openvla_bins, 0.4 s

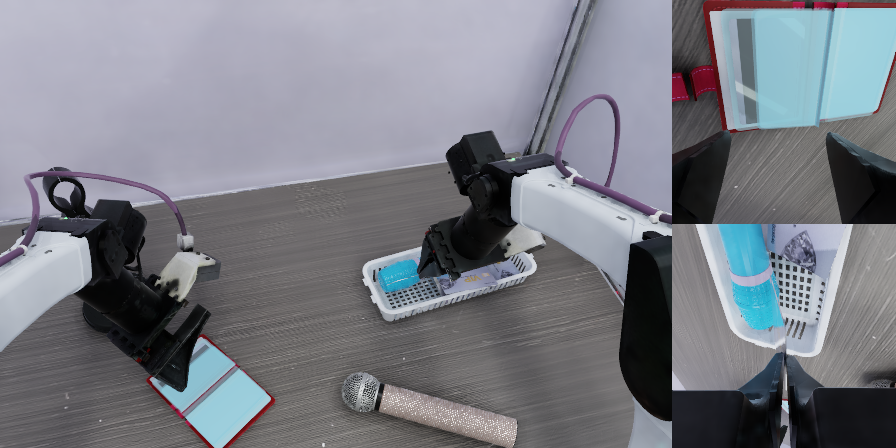R 135 67 810, -12 42 90, 31 88 -36, 1. L -230 192 757, 38 58 72, 74 28 -62, 73. Camera 741, 1 -68 -73

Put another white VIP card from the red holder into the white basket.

122 142 143 128 128 128 0 128 128 128 128 128 128 207
